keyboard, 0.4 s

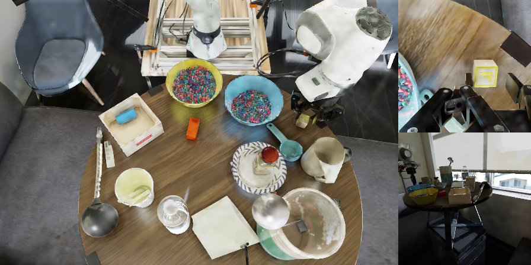R 314 677 388, 0 100 0, 93 0 -37, 48. Camera 719, 0 89 45, 100 0 0

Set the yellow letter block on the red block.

> f10 x1
